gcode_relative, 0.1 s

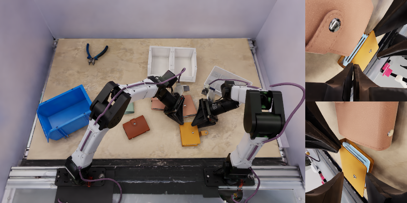R 224 -186 39, -7 78 -63, 6 -62 -78, 33. L 240 -122 34, -37 -70 -62, -27 -55 79, 0. Camera -162 10 959, 48 0 -88, 0 -100 0

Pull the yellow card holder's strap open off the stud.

T1 G91 G1 X0.0 Y0.0 Z0.0 A0.0 B0.0 C0.0 S33.1
T2 G91 G1 X0.0 Y0.0 Z0.0 A0.0 B0.0 C0.0 S0.2
